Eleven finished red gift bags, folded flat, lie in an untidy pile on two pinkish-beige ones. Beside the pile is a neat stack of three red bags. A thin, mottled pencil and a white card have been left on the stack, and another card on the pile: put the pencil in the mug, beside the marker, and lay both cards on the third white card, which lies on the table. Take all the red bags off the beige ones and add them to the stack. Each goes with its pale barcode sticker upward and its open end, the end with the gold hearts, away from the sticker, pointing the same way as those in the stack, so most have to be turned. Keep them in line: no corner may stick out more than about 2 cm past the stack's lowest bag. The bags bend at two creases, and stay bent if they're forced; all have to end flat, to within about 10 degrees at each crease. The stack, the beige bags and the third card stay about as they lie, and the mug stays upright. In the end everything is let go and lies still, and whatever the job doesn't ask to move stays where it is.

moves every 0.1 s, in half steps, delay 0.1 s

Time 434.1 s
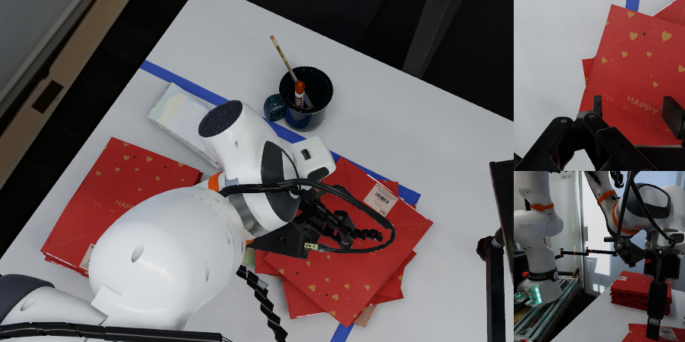C566 R533776338548585477425553539061e465645269

R598546480502536510500
R596546474502538510500
R591546470502536510500
R587548460500526508500
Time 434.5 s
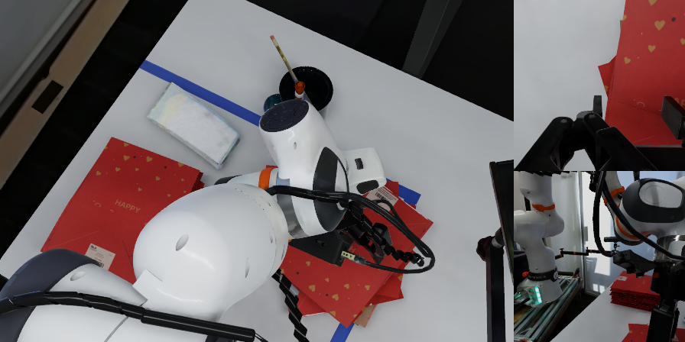C566 R544779335540588473430548553061e470647273

R583550450498516504500
R573552445496508502500
R551544457496504502500
R543544463494502502500
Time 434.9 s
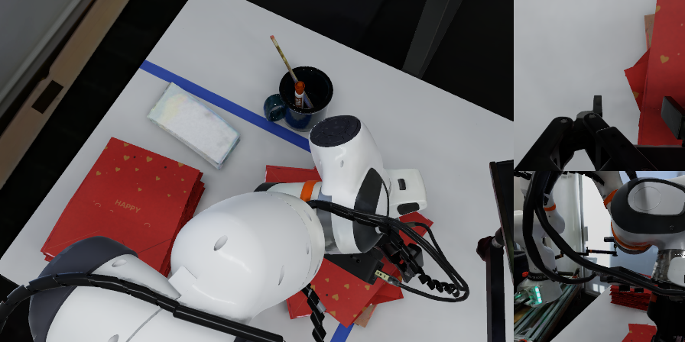C566 R556783328535589471434545559061e475650275

R537542467494500500500
R535544469494500500500
R535542469494500500500
R531538473494500498500
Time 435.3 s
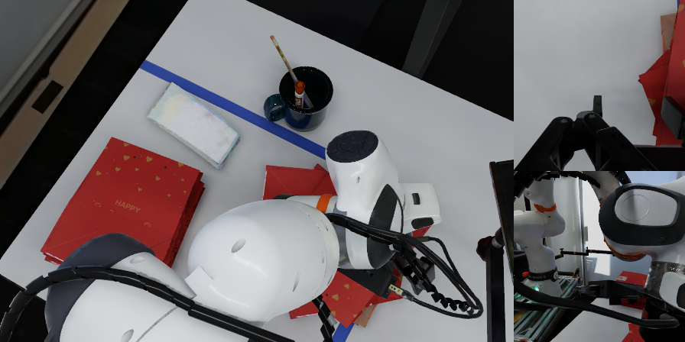C566 R560786325534590472433544560061e477651275

R528538477492500498500
R524538482492500498500
R522540484492500498500
R522540484494500498500
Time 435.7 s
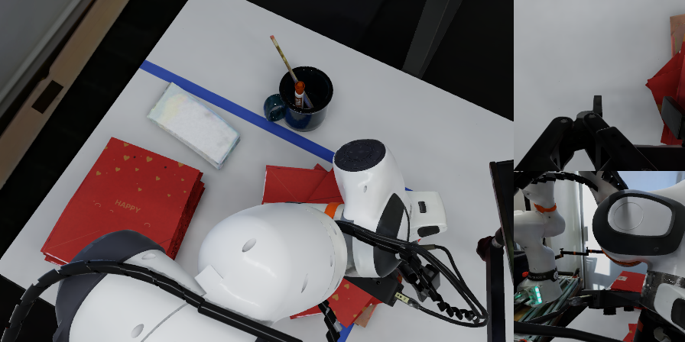C566 R562788323534590471434544560061e479652276

R522540482494500498500
R522538482494500498500
R520534484494500498500
R518528486494500498500
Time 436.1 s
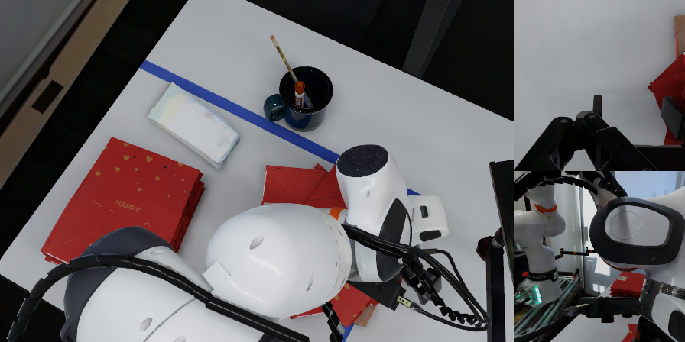C566 R563791322534590472433544560061e480653277

R516524488494500498500
R514522488492500496500
R514522488492500496500
R512524488492500498500
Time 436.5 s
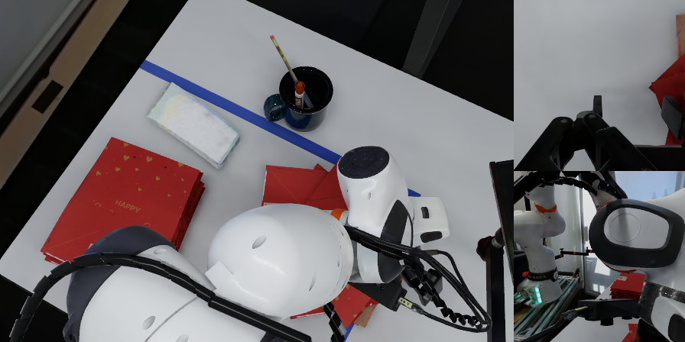C566 R563791322534590472433544559061e481653278

R510522490494502498500
R508516492
R504508498
hold
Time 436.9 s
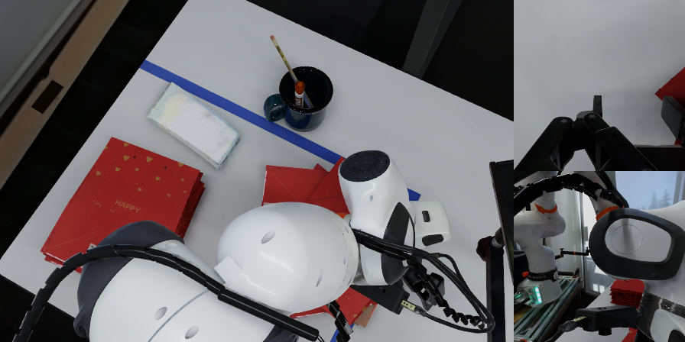C566 R565794320535588469433547558061e482655279

R498496502
R496494500
R496494496
R496494494
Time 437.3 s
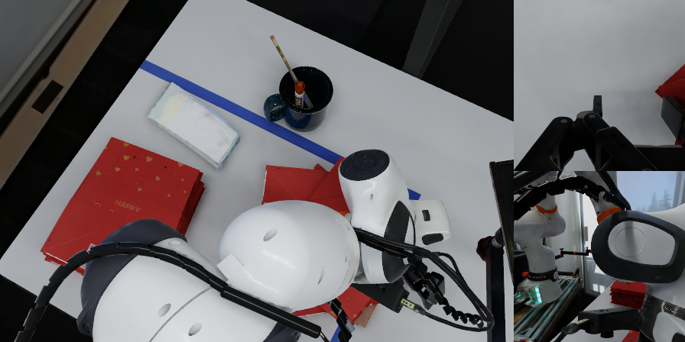C566 R565794321535588469434547558061e483656280

R496494496
R496494496
R496494498
R498494498
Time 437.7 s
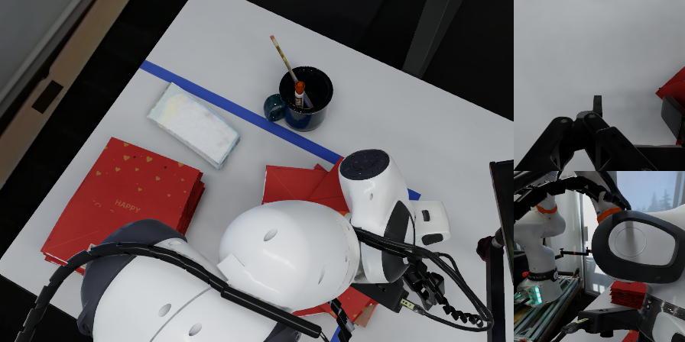C566 R565794320535588469434547558061e483655280

R498494498
R498496498
R496498498
R496500498
R496502498
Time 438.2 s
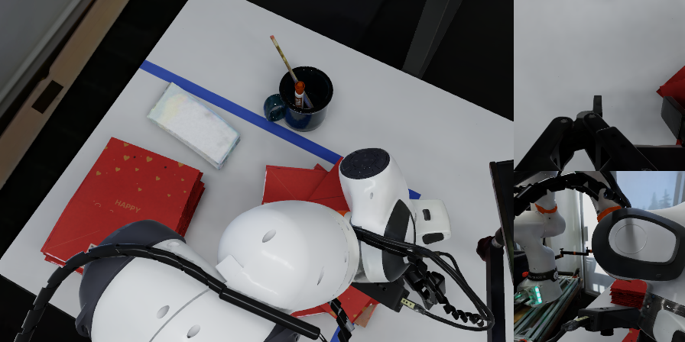C566 R565794320535588469434547558061e482655279

R496502498
R484498508
R472496521
R457494537
R445496547
R437496553
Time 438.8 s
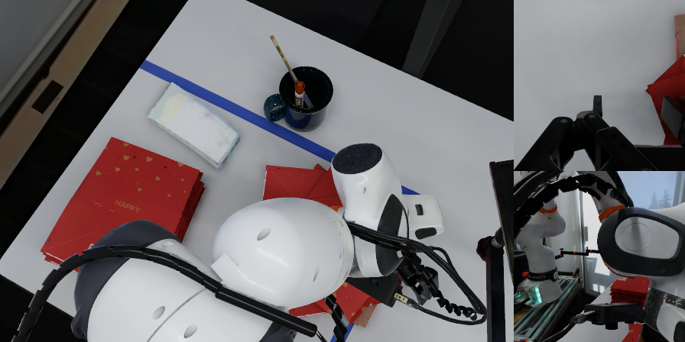C566 R562793323535588469433547558061e481655280

R433500555
R433500553
R435502553
R435502553
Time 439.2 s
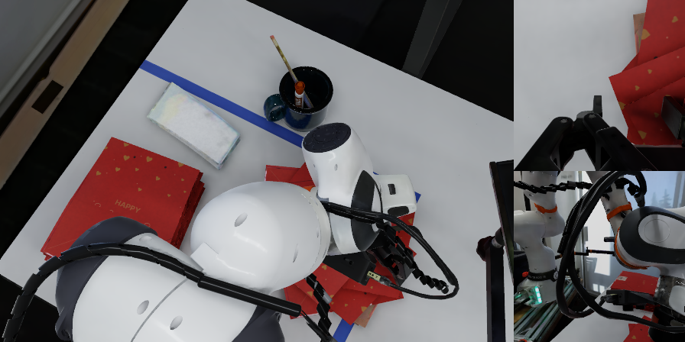C566 R553793331536588469433548557061e478654281

R437502555
R445482553
R453460547
R449456553498504498500
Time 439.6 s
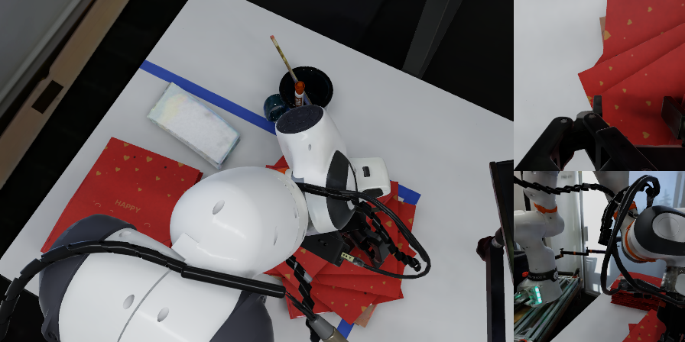C566 R544791338536588469433548557061e475654283

R441460561496502494500
R431470569494500492500
R445486555496500496500
R445498557496500496500
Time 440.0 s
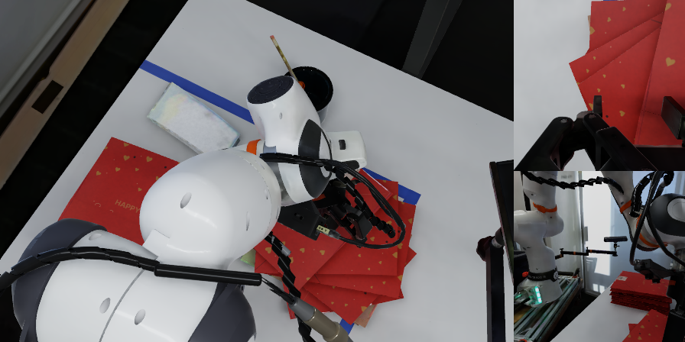C566 R536784345540586467434552555061e471653283

R447506559494500494500
R439512569492500492500
R453516559494502494500
R451524565492500492500
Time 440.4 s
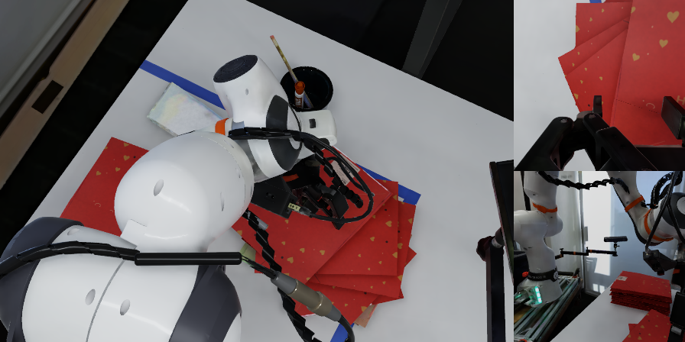C566 R526782353544583466436556552061e467654286

R451530569492500492500
R444532577490500490500
R455530567492500492500
R451534569492498492500
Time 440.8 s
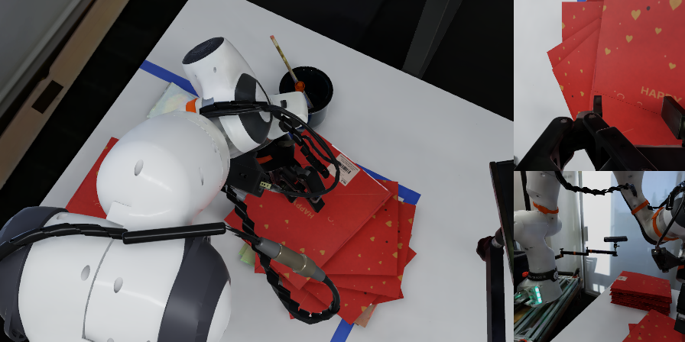C566 R519782359548580464437560550061e465656290

R451536571492498492500
R447536575490498490500
R455534565492498492500
R459538561492500492500
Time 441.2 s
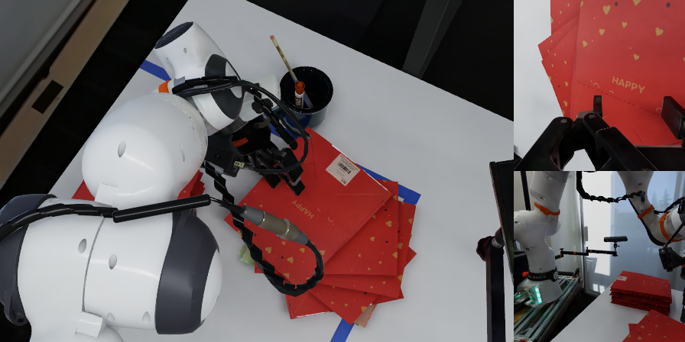C566 R511784367552577462439564546061e462661297

R467538553494500494500
R471538549494500494500
R473538545494500494500
R475536539496500496500
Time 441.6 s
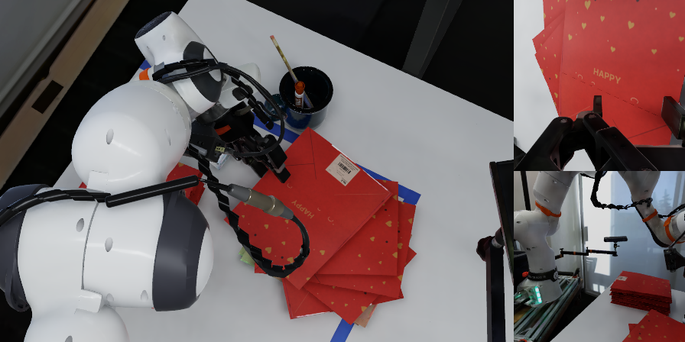C566 R506786373555573460441568544061e459666302

R479534534
R481532530496500498500
R483530528
R481530528496500496500
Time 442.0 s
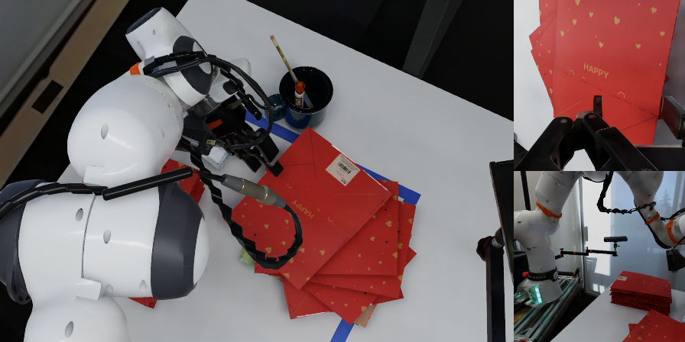C566 R503787376556572460442569543061e458668305

R481532526
R482532522
R488530518
R492528516
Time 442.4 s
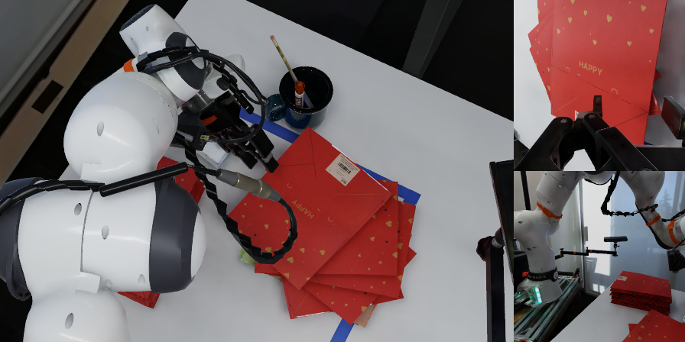C566 R502787378557571459443570542061e457670306

R494526514
R494526512
R494524510
R496518506
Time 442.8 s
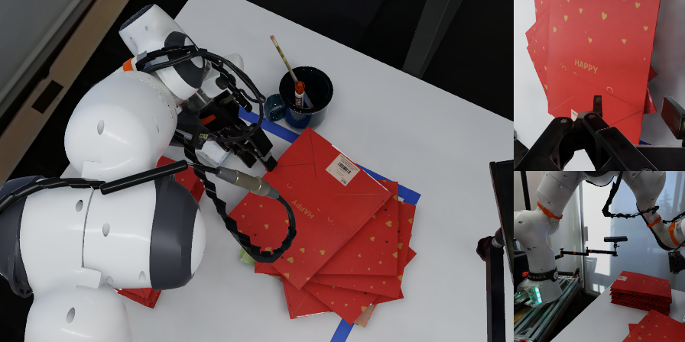C566 R501789379557571459443570542061e457672308

R498508504
hold
R500496498
R498496496
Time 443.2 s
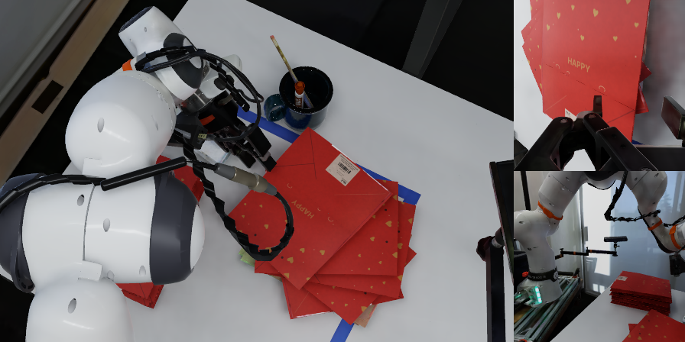C566 R501791380558570459443571542061e456674309

R498498494
R496498494
R498498496
R498496496
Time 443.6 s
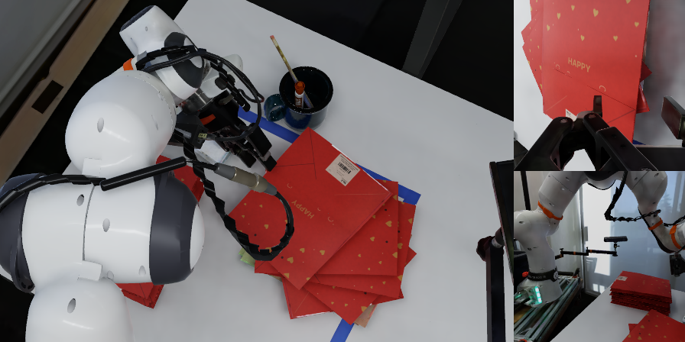C566 R501791380557571458443571542061e456674309

R498496496
R500496496
R500496496
R520514490498506502500
R538532483498512502500
R548548475498510502500
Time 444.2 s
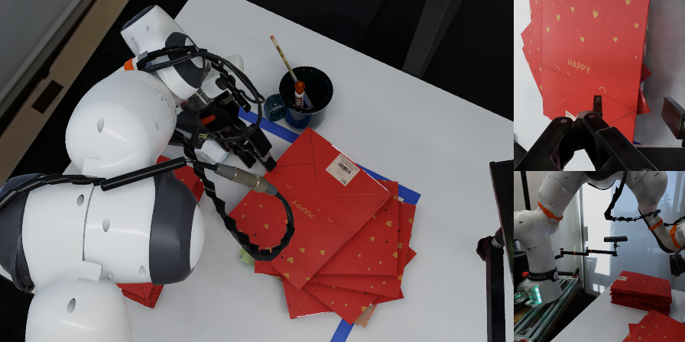C566 R502791379556571457444571543061e457675310

R551562471498506500500
R538558481
R524550492
R512536502
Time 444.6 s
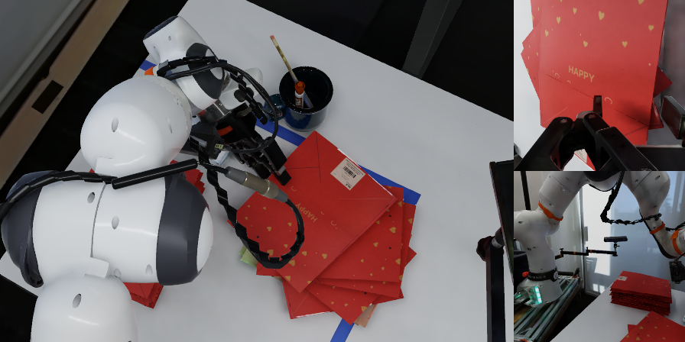C566 R508796374554570453446572544061e459676310

R506526508
R506520510506498502460
R506518510506498502460
R506516506504498500460
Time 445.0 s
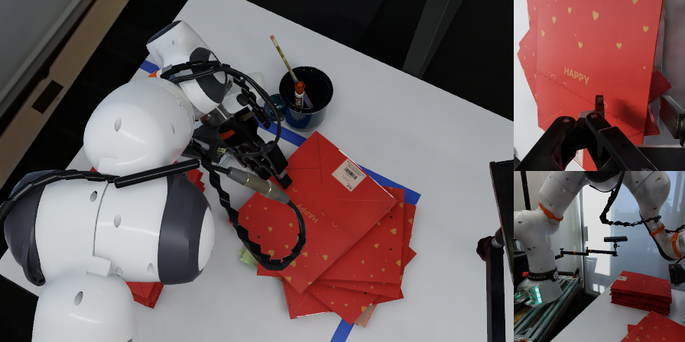C566 R508798374554570454445571544053e459677311

R506512504502500500460
R504508502502500498462
R500508502502500500464
R500510502502500500465
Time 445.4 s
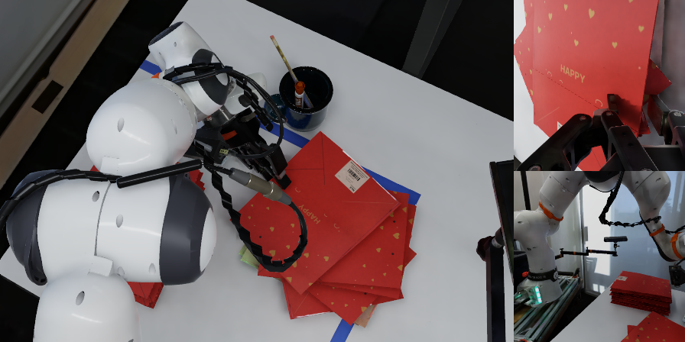C566 R509798375554571455445571545036e460677311

R500508502500500500465
R500508502
R500508502
R500508502
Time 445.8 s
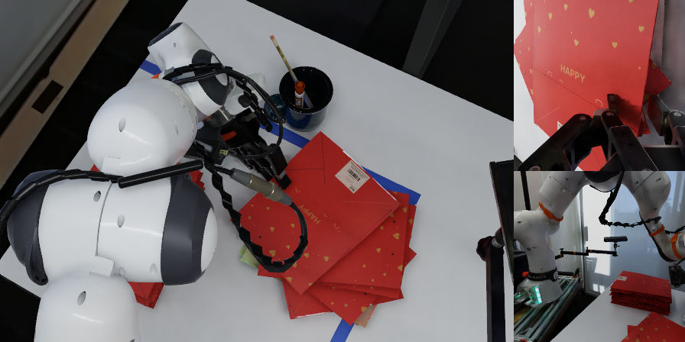C566 R509799375555570455445571544036e460677311

R500508502
R494476506
R488446510
R494408506
R500374500
R510352486500500502467
R519342470498498504469
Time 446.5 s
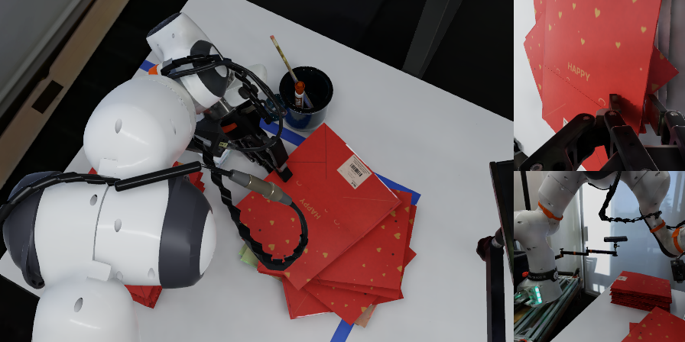C566 R510791376555571456447571546031e460674308

R533348447496498504471
R543354431494498504474
R531364437492498504476
R517370448490496504477
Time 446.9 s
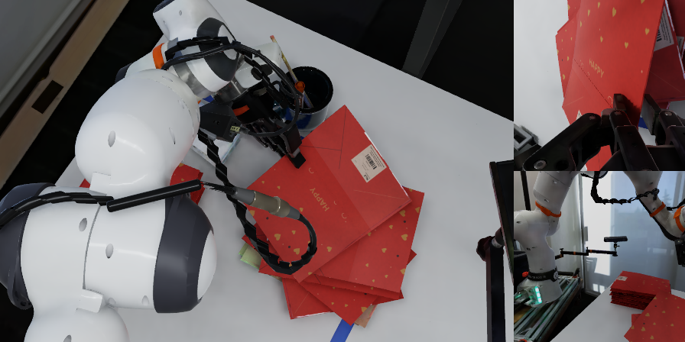C566 R516773374555572457447569548023e460664301

R501402462490496502478
R491432470492496502479
R489456474492496502490
R489468474490498502490
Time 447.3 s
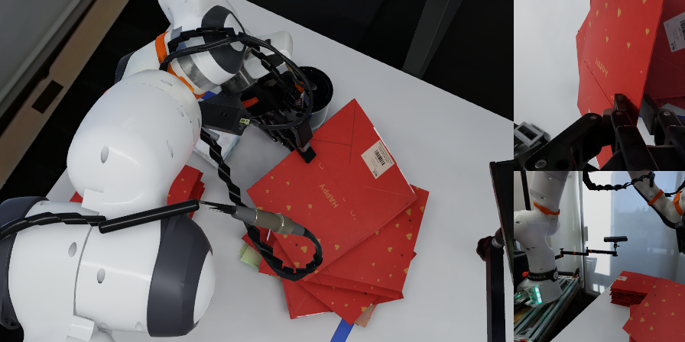C566 R518762371555572457446569548022e461659295

R490470476490498502490
R490468478490498502490
R490470484492498502490
R492476488
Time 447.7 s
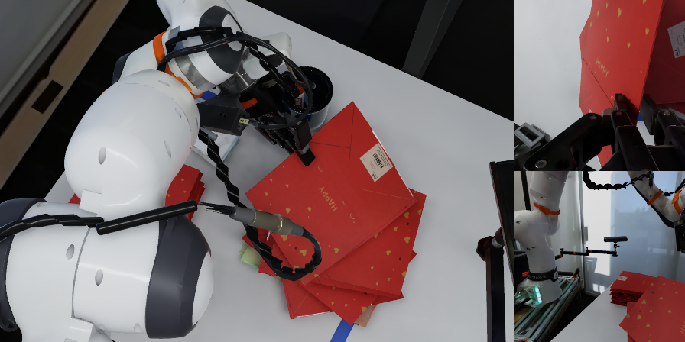C566 R518761370555571456446570546022e460658294

R496486492
R498496494
R498504496
R498506500
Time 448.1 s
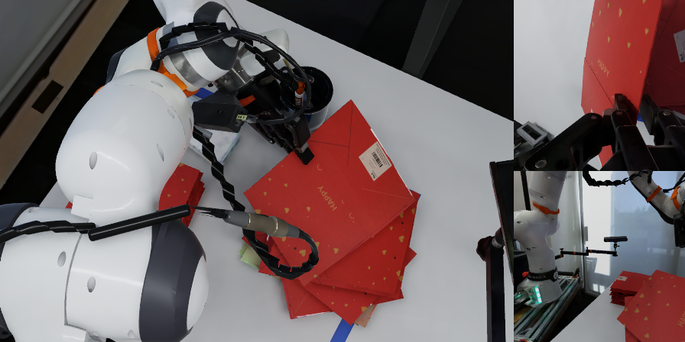C566 R517758368555570455445571544021e459657293

R498506502
R500504504
R500504504
R500504504
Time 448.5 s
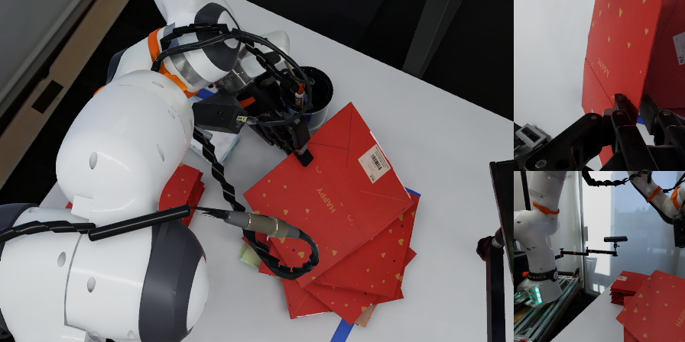C566 R517758368554571454445571544021e459657293

R500504504
R502502504
R502502504
R522490486
R541478467
R547472461
R551490453502496500490
R551512453504494500490
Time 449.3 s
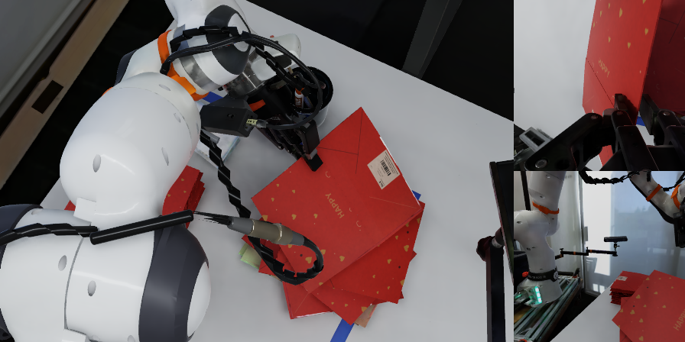C566 R521757364553570453446571545021e460656292

R541532461504492498490
R531540471502492498490
R516552488502492498490
R504560502504494496490
